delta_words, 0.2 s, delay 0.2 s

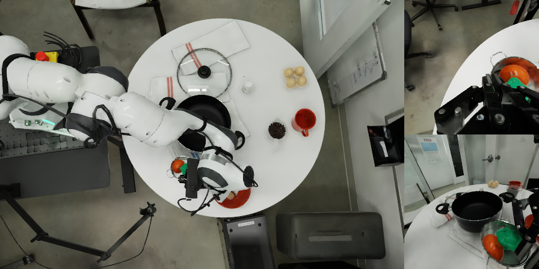R -76 1306 74, -67 74 2, 7 4 100, 5. Camera 1444, 0 98 19, 100 0 0

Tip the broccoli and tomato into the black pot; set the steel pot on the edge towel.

R right 10 up 89 away 54 tipnear 19 ccw 10 close 4
